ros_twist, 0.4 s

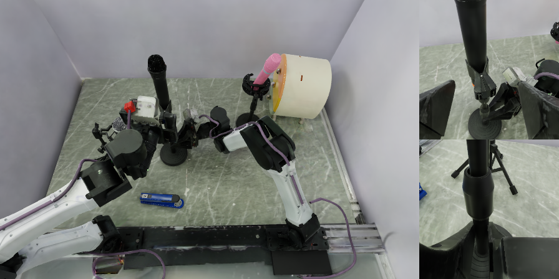R 330 117 82, -26 97 1, 97 26 1, 16. L 280 123 323, 98 -17 -3, -17 -98 2, 76. Camera -124 6 855, 52 -3 -85, -2 -100 2

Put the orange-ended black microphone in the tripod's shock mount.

right_twist: {linear: {x: 0.000, y: 0.000, z: 0.000}, angular: {x: 0.00, y: 0.00, z: 0.00}}
right_gripper: {position: 0.000}
left_twist: {linear: {x: 0.037, y: 0.029, z: 0.132}, angular: {x: 0.03, y: 0.09, z: -0.23}}
left_gripper: {position: 0.076}
